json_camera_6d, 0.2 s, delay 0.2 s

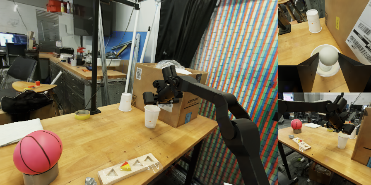R 83 54 783, -37 38 85, 92 -1 40, 38. Camera 412, 11 -95 -29
{"arm": {"position": [0.083, 0.054, 0.783], "rotation": [-0.162, -0.926, 0.340, 0.917, -0.014, 0.399], "gripper": 0.038}}

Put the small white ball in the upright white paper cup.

{"arm": {"position": [0.080, 0.057, 0.786], "rotation": [-0.159, -0.927, 0.339, 0.917, -0.012, 0.398], "gripper": 0.035}}
